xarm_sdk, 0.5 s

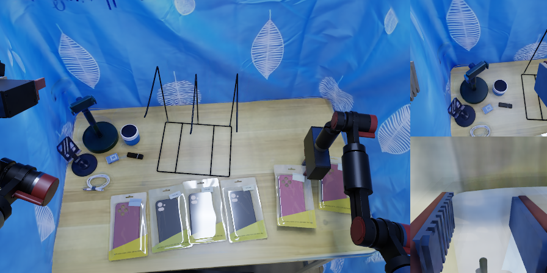R 519 -339 43, 0 0 -100, -100 5 0, 31. L 465 373 516, 79 0 -61, 0 -100 0, 70. Camera 62 -16 1005, 51 2 -86, 4 -100 0
right.set_servo_cartesian([519.2, -339.3, 43.3, 179.8, 0.1, -92.6])
right.set_gripper_position(379)
left.set_servo_cartesian([465.3, 373.0, 516.3, -179.7, -52.3, -0.3])
left.set_gripper_position(850)

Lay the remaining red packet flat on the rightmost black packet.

right.set_servo_cartesian([482.3, -168.3, 46.4, 180.4, -0.2, -81.4])
right.set_gripper_position(0)
